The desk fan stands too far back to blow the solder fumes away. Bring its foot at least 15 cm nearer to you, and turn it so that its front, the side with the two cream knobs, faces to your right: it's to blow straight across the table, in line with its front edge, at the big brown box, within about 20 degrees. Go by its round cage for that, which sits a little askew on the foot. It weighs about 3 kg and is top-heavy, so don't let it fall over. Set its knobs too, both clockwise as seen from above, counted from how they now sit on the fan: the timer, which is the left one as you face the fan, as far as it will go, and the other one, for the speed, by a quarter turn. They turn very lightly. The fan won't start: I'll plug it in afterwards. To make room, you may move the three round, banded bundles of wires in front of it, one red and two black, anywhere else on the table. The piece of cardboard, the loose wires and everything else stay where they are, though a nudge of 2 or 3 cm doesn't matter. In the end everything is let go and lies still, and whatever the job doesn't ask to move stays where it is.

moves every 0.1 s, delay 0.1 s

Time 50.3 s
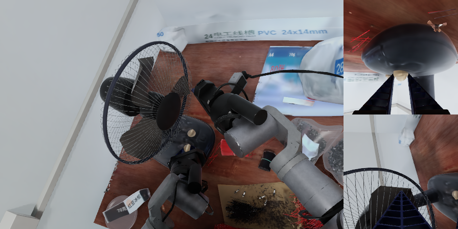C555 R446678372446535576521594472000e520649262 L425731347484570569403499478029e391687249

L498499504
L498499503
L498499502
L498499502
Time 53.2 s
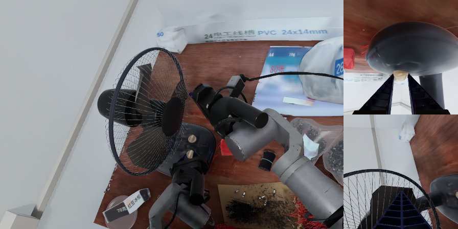C555 R445677368443535574521594472000e523649261 L427731341486570570402499482029e389687244

R518489496 L502500500504513499500
R512489496 L502499498503511500500
R507490497 L502499498502508500500
R505490497 L502499499502507500500e493499489
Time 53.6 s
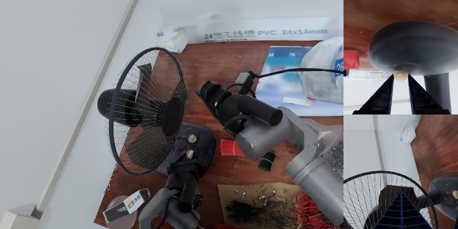C555 R451673367443534574521594473000e528648259 L427731341497567574400500496029e381686243

R504489498 L502499499502506500500e496500488
R503491499 L501500499502504499500
R503492499 L502499499501504499500
R503493499 L502499499501503499500
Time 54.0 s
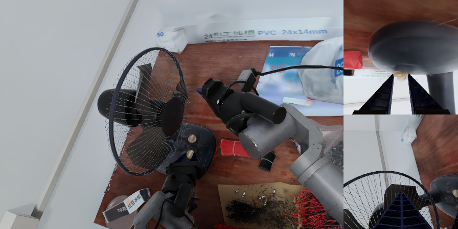C555 R453670366443534574521594472000e530647259 L427731341502565576400500503030e379686240

R502493499 L502499499501503500500e498500494
R502493499 L502499499501503500500
R502493499 L501499499501503499500
R501495499 L502499499
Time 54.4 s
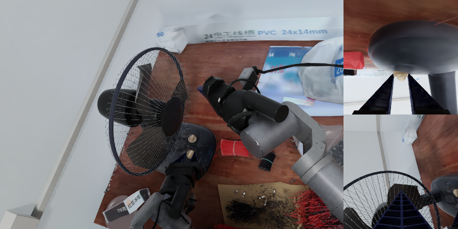C555 R454668366443534574521594472000e531646258 L428731341505564577400500507030e377686239

R500497499
hold
hold
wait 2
L501500500500504500500
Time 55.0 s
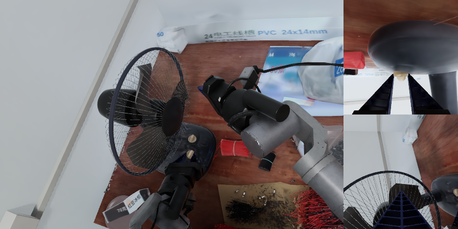C555 R454667366442534574520594473000e531645258 L428731341506564577400500508030e376685239

L501500500500507500500
L500499501501507499515
L499499502501506499515
L496493495501503500510e496499490
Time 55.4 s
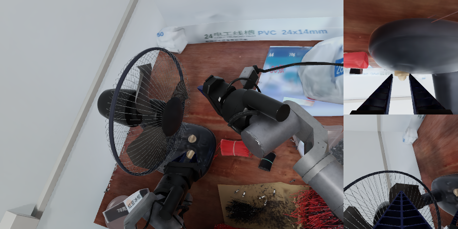C555 R454667366442534574520594473000e531645258 L428731341514563576401501517038e371684239

L495487489e500499483
L500483485498497500500
L503482484497496501500
L516475476494494500500
